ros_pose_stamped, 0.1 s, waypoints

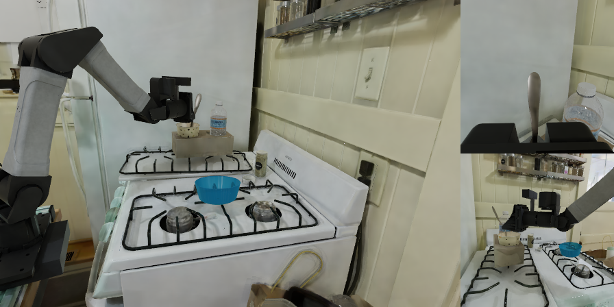R 461 320 207, 72 69 -2, 69 -72 -1, 6. Camera 175 -539 367, 44 84 -31, 89 -45 4
pose: {position: {x: 0.4613, y: 0.3203, z: 0.2070}, orientation: {x: -0.664, y: -0.263, z: -0.648, w: 0.263}}
gripper: {position: 0.0059}

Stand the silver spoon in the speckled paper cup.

pose: {position: {x: 0.4621, y: 0.3262, z: 0.1978}, orientation: {x: -0.655, y: -0.270, z: -0.652, w: 0.270}}
gripper: {position: 0.0000}
